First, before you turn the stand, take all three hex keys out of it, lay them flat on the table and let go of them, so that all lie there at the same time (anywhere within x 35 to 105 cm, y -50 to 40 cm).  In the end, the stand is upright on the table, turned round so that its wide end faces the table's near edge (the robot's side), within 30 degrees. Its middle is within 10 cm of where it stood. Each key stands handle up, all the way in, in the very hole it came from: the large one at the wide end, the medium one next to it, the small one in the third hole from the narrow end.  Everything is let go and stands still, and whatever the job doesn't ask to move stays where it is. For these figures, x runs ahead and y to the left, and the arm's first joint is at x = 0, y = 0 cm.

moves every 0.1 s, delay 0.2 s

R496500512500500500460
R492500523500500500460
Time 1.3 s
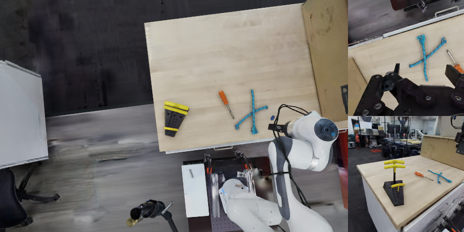C586 R626744251512599501402512518089e597672133

R485500536500500500460
R479499546500501500469
R476499549500501501479
R472499549500501501490
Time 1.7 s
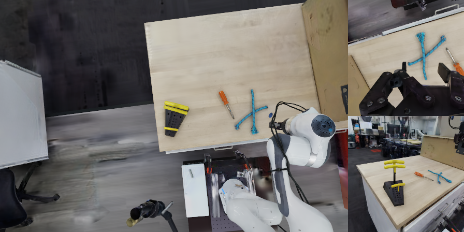C586 R624744256513599501402512516061e597671136

R470499547
R468498546
R475498535
R471498531
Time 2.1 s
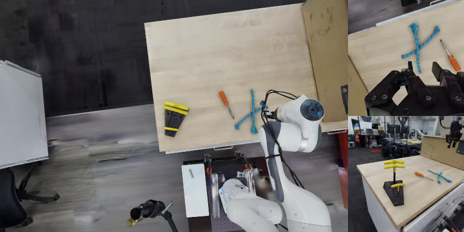C586 R617745268513599500402513516044e597670147

R467498529
R460498529
R467498523
R464499519
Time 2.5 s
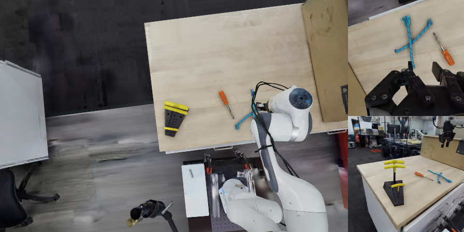C586 R608745276513599501402513516044e597669155

R461500515500503502500
R455500514500503502500
R464500510
R463500507
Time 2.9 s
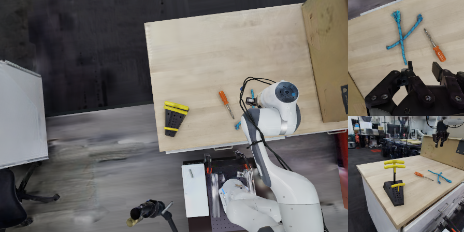C586 R597746281513599501402513516044e596669160

R460501503
R454502502
R463501501
R462502498
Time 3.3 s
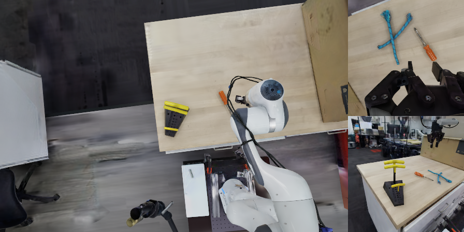C586 R586747283513599502402512516044e594670163

R461503495
R455504493
R464503494
R463504492
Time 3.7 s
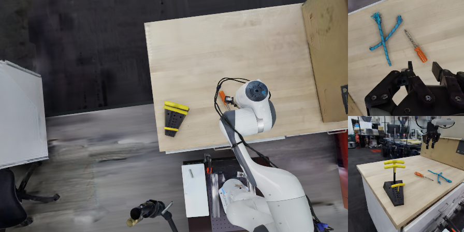C586 R575749282513599502402512516044e593670164

R462506490501502501500
R457507487502502501500
R466506489502502501500
R465509487505501501500
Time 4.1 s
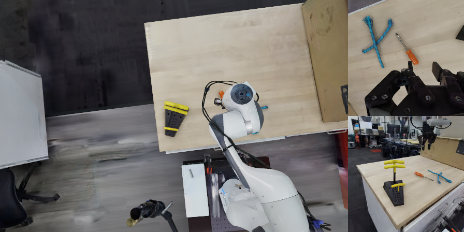C586 R563750279513599502402512516044e591670164

R465511485508501502500
R462512481510501501500
R472508481508501501500
R473508478509501500500
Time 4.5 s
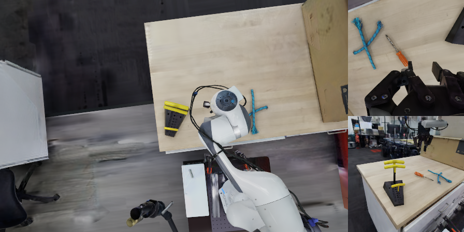C586 R551753277512599506402511516044e590670163

R473509478510501500500
R469511477511501500500
R478509481509501499500
R479510480510501499500
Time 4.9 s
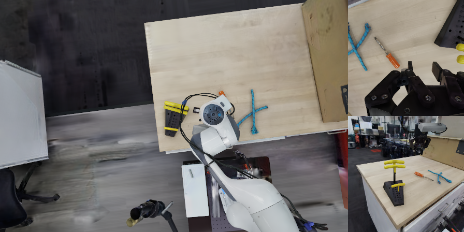C586 R540756272510599513402508517044e589670158

R477511480511500499500
R473514477512500499500
R480510480510500499500
R480512479510500499500
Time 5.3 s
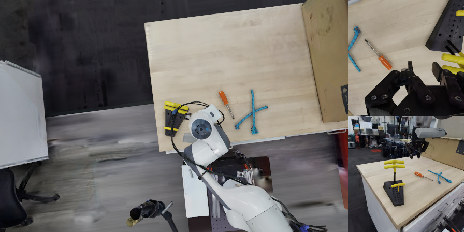C586 R531760266510597521402506516044e589670154

R479513480511501499500
R475516478512500499500
R481512482510500499500
R481514480510500500500
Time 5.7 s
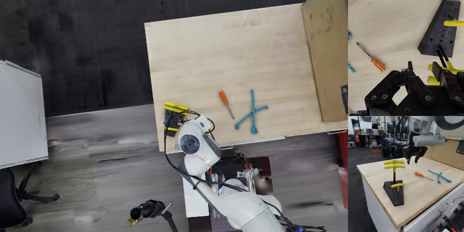C586 R522764260510595529401505516044e588670151

R480515481511500500500
R476519478512500500500
R482515482509500500500
R482517481509500500500
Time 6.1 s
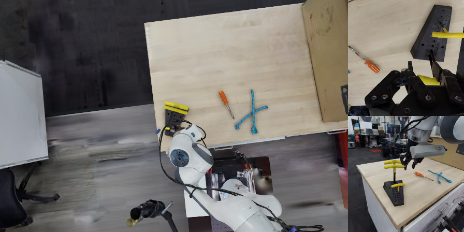C586 R513769254510592537401504516044e587670150

R480520482510500501500
R476525480511499501500
R481522484508499501500
R484522487507500501500
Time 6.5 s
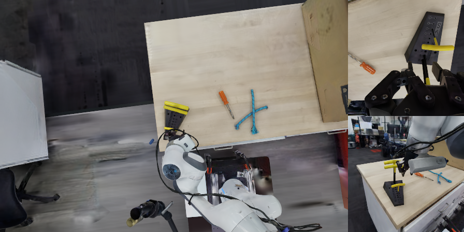C586 R506774248510589545401503515044e585670149

R486520491507500501500
R487519493507500501500
R488519493506500501500
R490516494505500502500
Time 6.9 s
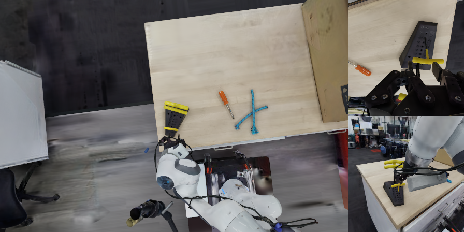C586 R501781242509585552401502514044e583670151

R494511498503500502500
R495509499503500501500
R496507500503500501500
R496507499503500501500
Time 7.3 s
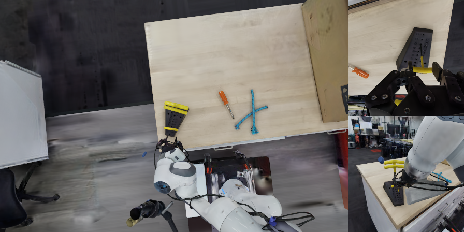C586 R498785240509583555401502514044e581671154

R496507499503500501500
R496507499503500501500
R496508499503500501500
R498506500
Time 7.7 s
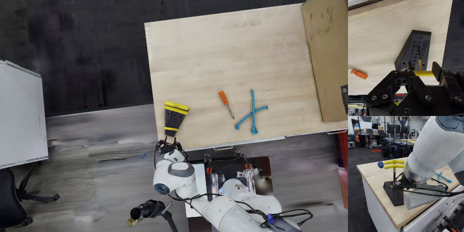C586 R496787238508582556401501513044e580671156

R499503502
R501501503
R501499504
R501499504
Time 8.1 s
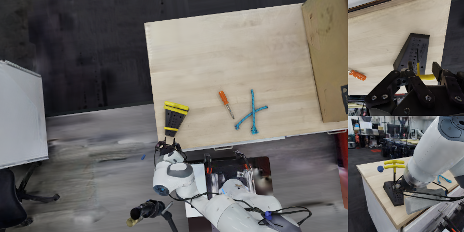C586 R495789237508582557401500513044e580671158

R500499503
R500499503
hold
hold
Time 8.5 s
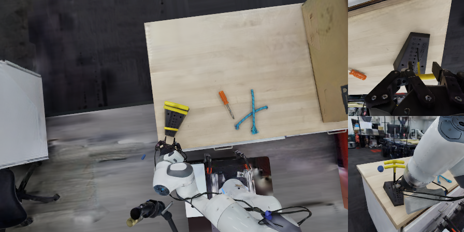C586 R495789238508581558401500513044e580671158

hold
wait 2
R500506507
R500511514
R500516519
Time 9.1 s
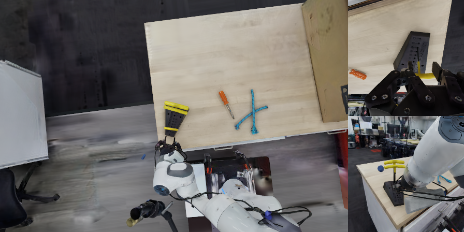C586 R496789238508581559401500513044e579671158

R499517520
R498515518
R497512516
R497509514
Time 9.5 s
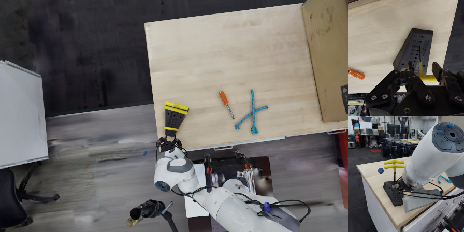C586 R497792243508580559401500513044e579672164

R498507512
R499506511
R500505511
R500504511
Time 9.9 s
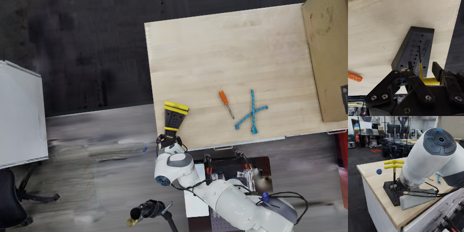C586 R496795247508581559401500513044e578673169

R500503510
R500502507
R500501505
R500501503
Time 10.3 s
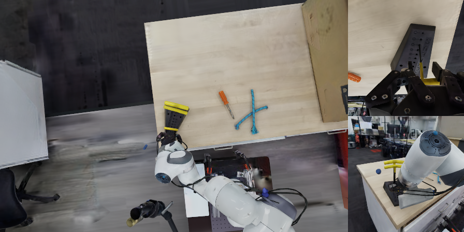C586 R496796249507581558401500513044e578673172

R500500502
R501500502
R501500502
hold
hold
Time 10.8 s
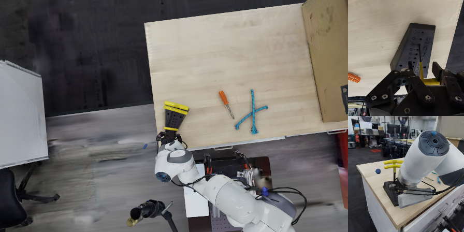C586 R496797250507581558401499513044e578674173

hold
hold
hold
hold
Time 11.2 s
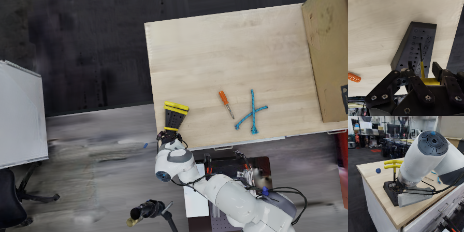C586 R497797251508581558401499514044e578674173

hold
hold
hold
R500500500500500499460
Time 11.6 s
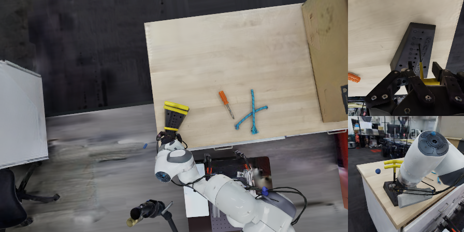C586 R496797250507581558401500513044e577674173

R500500500500500499460
R500500500500500499460
R500500500500500499469
R501500500500500500479
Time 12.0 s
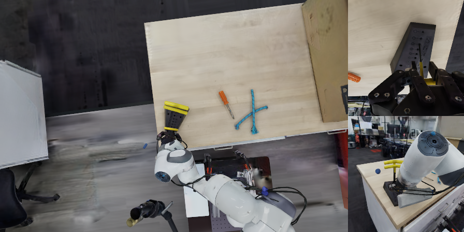C586 R496797250508581558401500514026e577674173

R500500500500499500489
hold
hold
hold
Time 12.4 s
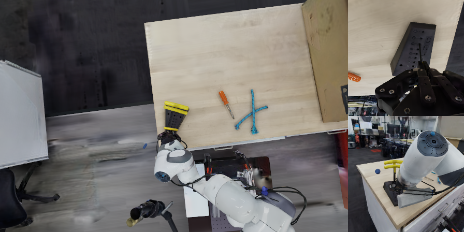C586 R496797250508581559401500513005e577674173

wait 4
R500498500
R500496500
R500491500
R501487500
R501475500
R501466500
R502469499
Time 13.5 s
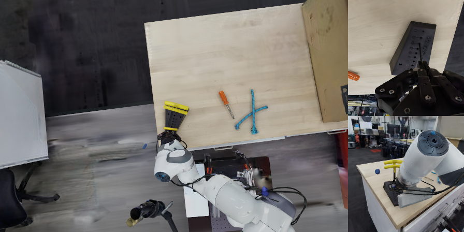C586 R496796250508581559401501512005e577674172

R503477499
R504488497
R504496496
R504500495498502501496
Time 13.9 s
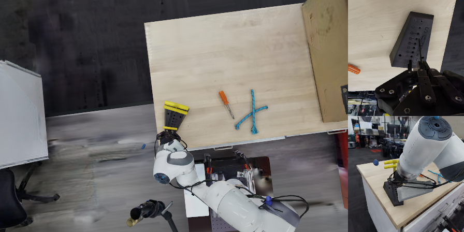C586 R495788251507580560401501512005e579672167

R504500495498502501496
R504500496
R504499497
R503499498
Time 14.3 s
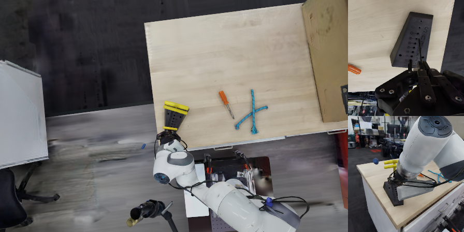C586 R495788251507581559401500513005e579672166

R502499499
hold
hold
hold
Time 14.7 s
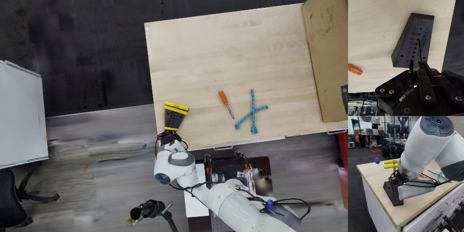C586 R496788250508581559401500513005e579672165

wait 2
R508494501493502501496
R517487502487505502496
R528481505482506503496
R536477508481507504496
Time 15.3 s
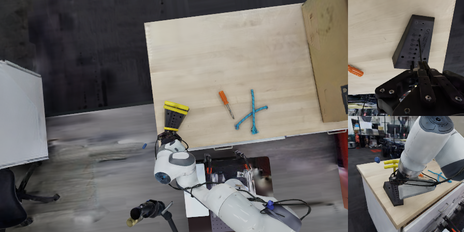C586 R497788250508583555401500515005e580672164

R540480508480507505496
R544486506479508505496
R546494503477508504496
R546499501476508504496
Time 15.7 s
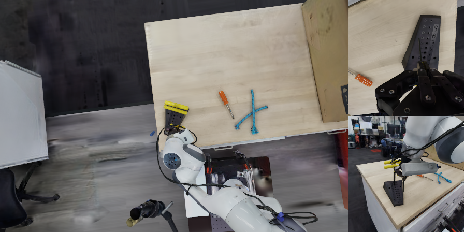C586 R507782253506594535403498523005e582670158

R543503500476508505496
R541505501475508506496
R539508502475508507496
R537511503474508508496
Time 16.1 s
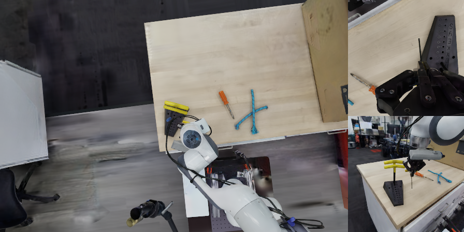C586 R522781254502599513405498533005e585670157

R535516504474507509496
R533519504473507510496
R531523505473508510496
R530525505473508511496
